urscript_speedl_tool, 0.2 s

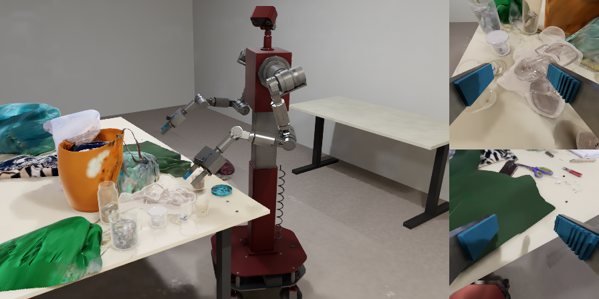R -377 735 2358, -75 65 -10, -13 0 99, 74. L -150 720 1588, -69 60 -41, -50 1 86, 74. Base. Head 51 47. Camera 843, 0 34 94, 100 0 0

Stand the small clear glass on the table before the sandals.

speedl(in_tool([0.000, 0.000, 0.000, 0.00, 0.00, 0.00]), a=5) # right
rq_move(0) # right
speedl(in_tool([0.000, 0.000, 0.000, 0.00, 0.00, 0.00]), a=5) # left
rq_move(0) # left
set_base([0.048, 0.006, -0.05])
set_head([0.00, 0.00])
